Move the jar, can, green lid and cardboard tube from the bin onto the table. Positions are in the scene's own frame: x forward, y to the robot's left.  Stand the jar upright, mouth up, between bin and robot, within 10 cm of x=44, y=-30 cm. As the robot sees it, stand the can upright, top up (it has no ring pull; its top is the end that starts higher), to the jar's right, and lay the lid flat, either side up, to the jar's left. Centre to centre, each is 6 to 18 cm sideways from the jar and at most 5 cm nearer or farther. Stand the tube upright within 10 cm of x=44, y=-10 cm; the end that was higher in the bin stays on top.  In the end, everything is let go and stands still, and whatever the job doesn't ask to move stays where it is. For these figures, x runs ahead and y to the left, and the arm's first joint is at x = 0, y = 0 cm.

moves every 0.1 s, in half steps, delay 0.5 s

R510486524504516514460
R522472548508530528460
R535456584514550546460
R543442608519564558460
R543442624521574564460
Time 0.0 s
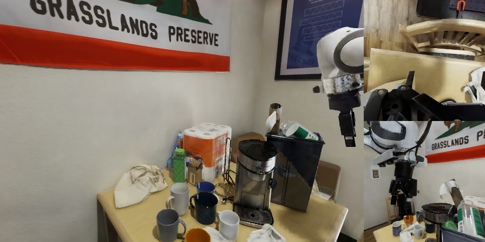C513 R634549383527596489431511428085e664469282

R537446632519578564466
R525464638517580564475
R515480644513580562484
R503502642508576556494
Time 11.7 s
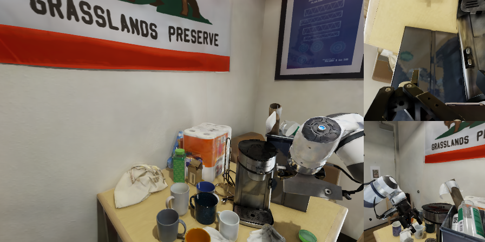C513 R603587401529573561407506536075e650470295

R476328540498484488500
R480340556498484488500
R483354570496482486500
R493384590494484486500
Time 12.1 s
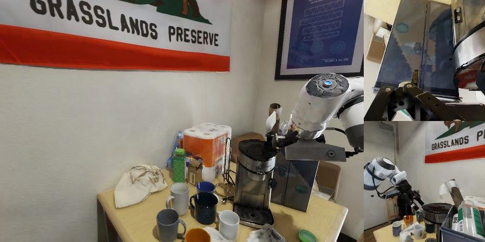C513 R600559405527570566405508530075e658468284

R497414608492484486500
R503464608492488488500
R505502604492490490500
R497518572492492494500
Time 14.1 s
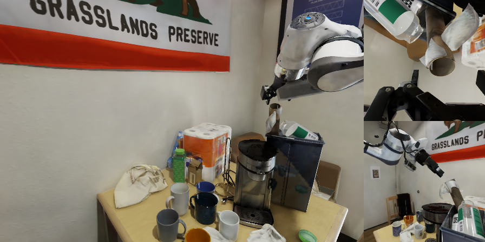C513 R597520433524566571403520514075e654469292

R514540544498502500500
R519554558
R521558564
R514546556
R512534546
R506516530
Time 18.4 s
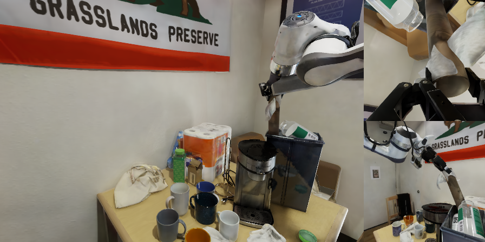C513 R596513440524567571403519515045e650470297

R519536382492514502490
R535590378486522500490
R547628380482528498490
R547658398482532502490
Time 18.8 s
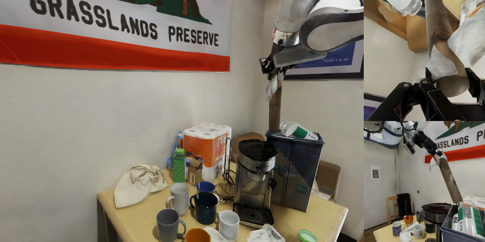C513 R591494430523566571403519515045e652469293

R545672414484534508490
R539680430486534516490
R535680440490532522490
R528678450492530530490
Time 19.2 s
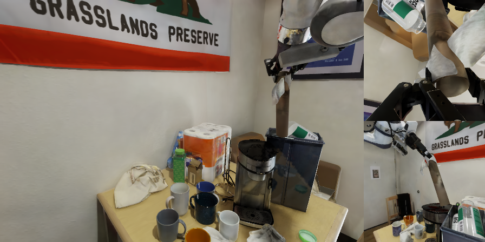C513 R592500416528570566404519520045e655469287

R526678458494530534490
R526678462494530534490
R522678464494530534490
R516670470496528532490
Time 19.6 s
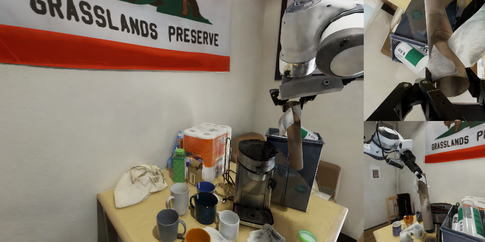C513 R596527405536577553408519534045e657468284

R512662476496524528490
R508630484498518520490
R504600494500510512490
R502564502502506506490
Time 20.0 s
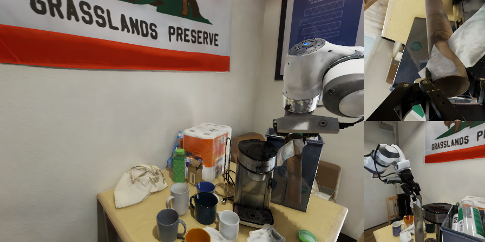C513 R599555399531584545412508547045e657469285

R500542508
R502522510
R502508510
R502500510
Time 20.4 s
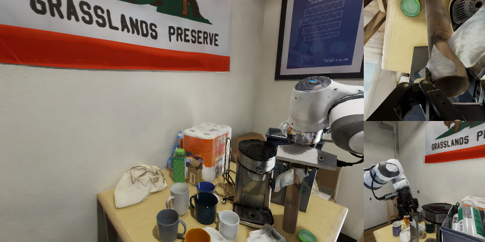C513 R601579395525588539417499556045e655469289

R502500510
R502500510
R502500510
R504500508
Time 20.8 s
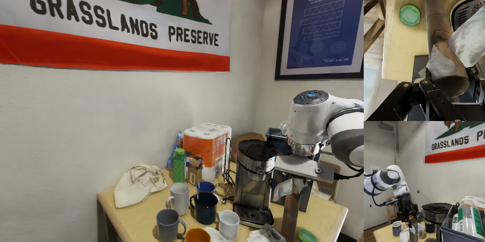C513 R601587394525589538418499557045e652469292

R502500504
hold
hold
hold
hold
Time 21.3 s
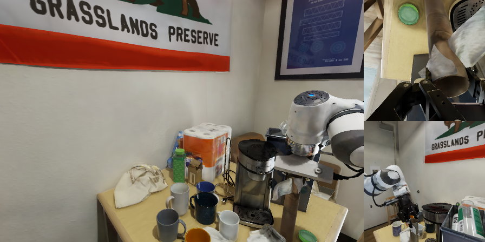C513 R601587395525589539418497557045e652469293

R500500498500500500531
R500500498500498500531
R496478492500498500531
R492454486500500500524
R494420486498512502515
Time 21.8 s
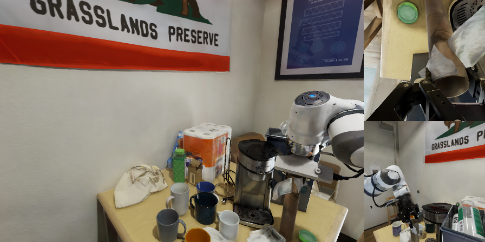C513 R601587396524589540418497558045e652469293

R498390488496526502506
R504364502494546506500
R506352514492558510500
R508348544494570518500
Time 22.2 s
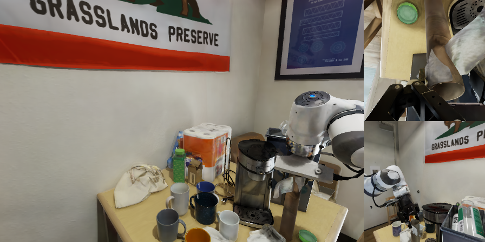C513 R601586395524588540418496557065e652469292

R511350570496574522500
R515358596498576524500
R513368614500576524500
R513386630500578526500
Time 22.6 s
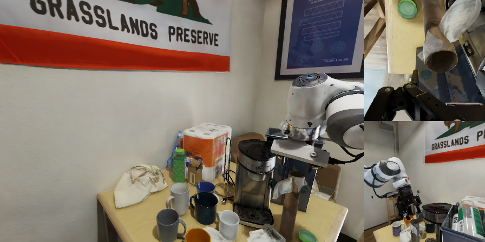C513 R601573396527589537427494568076e654469289

R509398640500578526500
R513424650498580528500
R517442660498582530500
R519476660498578528500
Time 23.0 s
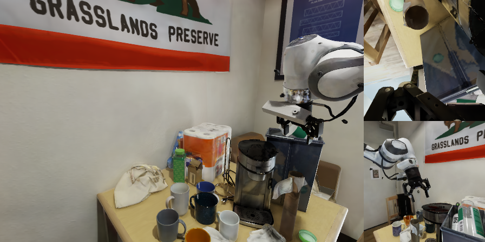C513 R605549406529591530457484589076e654469291

R521502656498574526500
R513532622496554520500
R503550590496538516500
R488536548494520510500
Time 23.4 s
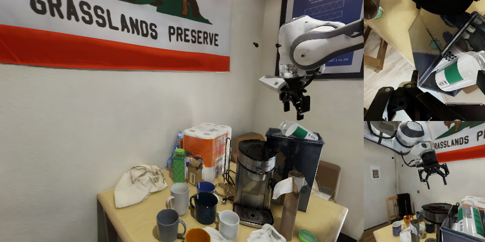C513 R611533427527593524498476597076e648472304

R478514518494510508500
R474494502496504508500
R474484492496502508500
R478484490494500506500
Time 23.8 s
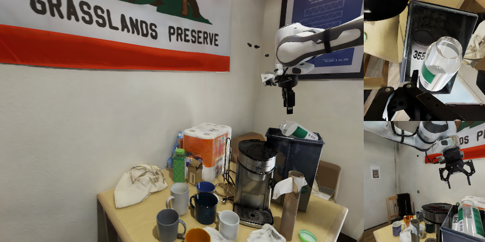C513 R619534448524596517534475590076e643481323

R480488488494500506500
R484492492494498504500
R488498496
R494502500
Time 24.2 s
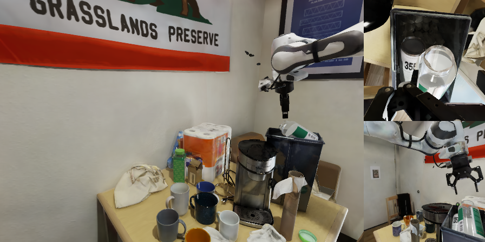C513 R619539454524596516541475588076e641485330

R500504502
R504502502
R504500500
hold
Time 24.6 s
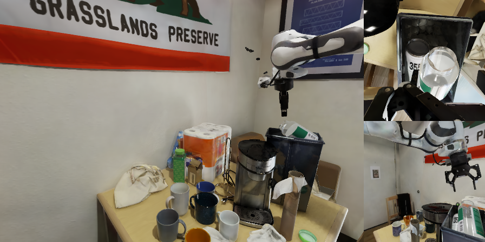C513 R617537452521597514542478588076e641485330

hold
hold
hold
hold
